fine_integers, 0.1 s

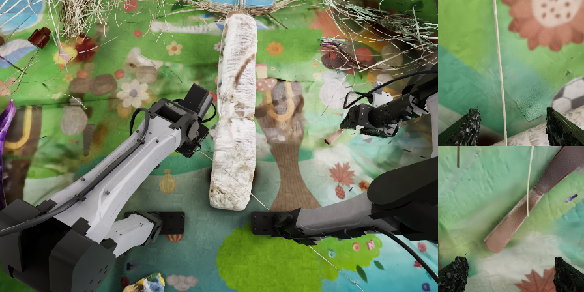R 306 -434 96, -1 2 -100, -28 -96 -1, 65. L 261 80 72, 2 -1 -100, 80 -60 2, 52. Camera 145 1 635, 18 -1 -98, 0 -100 1
30623,-43432,9558,-30939,4456,207,6492,26055,8029,7239,27910,14027,217,5158

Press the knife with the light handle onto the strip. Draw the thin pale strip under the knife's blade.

30889,-43718,7976,-31297,-1996,80,6570,25631,8318,5332,27939,14356,19,5108
